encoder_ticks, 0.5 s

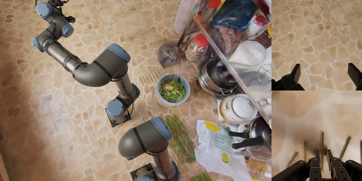R joints 1 -127 -151 8 90 155, 124 57 17, 0 0 -100, -90 -43 0, 16. L joints 26 -100 -90 -58 69 40, -77 930 490, 17 47 -87, 94 -33 0, 87. Camera 43 9 1406, 12 28 -95, 91 -41 0
2063,601,331,2140,3070,3809,16,2342,908,1025,1391,2837,2502,87

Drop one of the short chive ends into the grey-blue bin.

2063,596,332,2145,3070,3809,5,2342,908,1025,1391,2838,2502,87
